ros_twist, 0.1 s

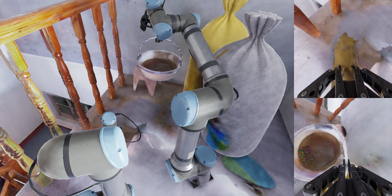R 599 -310 616, 50 -40 -77, 60 -48 64, 9. L 412 116 72, 34 -1 -94, -3 -100 1, 32. Camera -278 136 997, 69 -28 -67, -37 -93 0

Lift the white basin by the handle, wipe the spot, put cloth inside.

right_twist: {linear: {x: 0.024, y: -0.062, z: 0.156}, angular: {x: 0.00, y: 0.00, z: 0.00}}
right_gripper: {position: 0.000}
left_twist: {linear: {x: 0.000, y: 0.000, z: 0.000}, angular: {x: 0.00, y: 0.00, z: 0.00}}
left_gripper: {position: 0.000}
